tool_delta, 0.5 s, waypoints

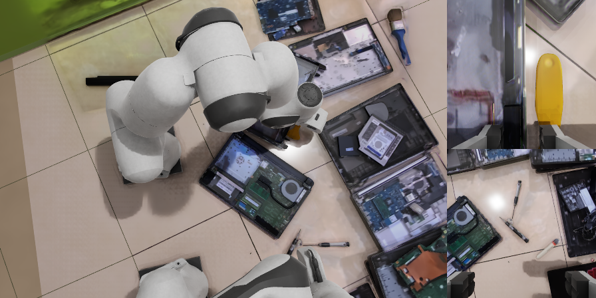R 205 797 -205, 0 100 0, 23 0 -97, 78. L 243 1099 278, 5 100 1, 89 -4 -45, 31. Camera 1123, 0 99 16, 100 0 0

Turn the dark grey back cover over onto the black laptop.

L501502487500500500469
